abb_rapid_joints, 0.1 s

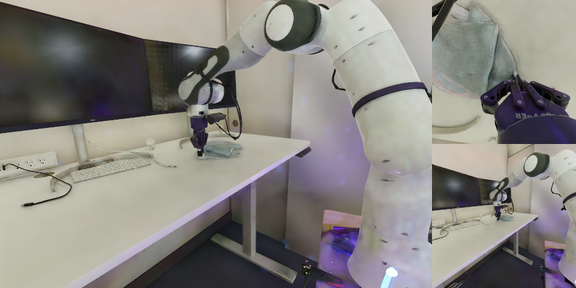R joints -18 28 -3 -94 2 122 -26, 636 -236 27, 0 0 -100, -10 99 0, 8. Camera 133 529 284, 47 -85 -23, -88 -48 -3
MoveAbsJ [-18.2,27.8,-2.7,-93.9,2.1,122.2,-26.0], vmax, fine, tool0;
g_MoveTo 8.3;

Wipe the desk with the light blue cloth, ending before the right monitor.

MoveAbsJ [-17.6,28.0,-3.2,-93.6,2.1,122.1,-26.0], vmax, fine, tool0;
g_MoveTo 0.1;
